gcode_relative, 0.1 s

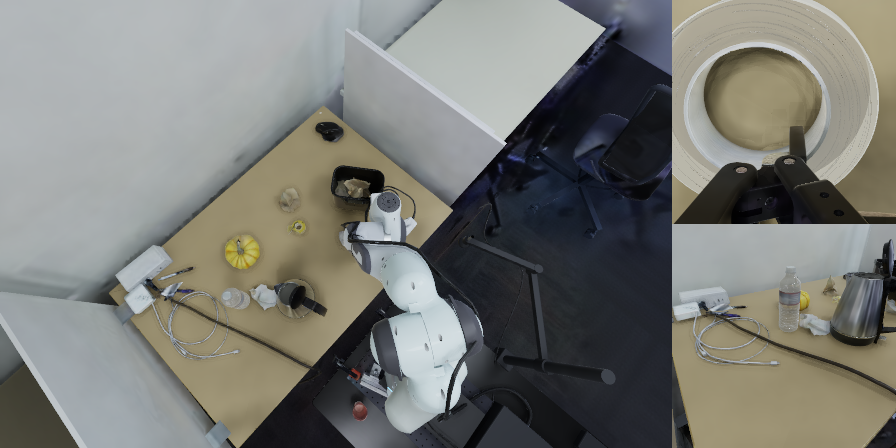R 409 -321 46, 1 -2 -100, 4 100 -1, 55. Camera 273 49 1300, 21 -22 -95, -75 -66 -1

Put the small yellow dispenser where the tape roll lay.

G91 G1 X7.8 Y11.2 Z7.5 A-0.4 B-0.5 C2.2 S61.0
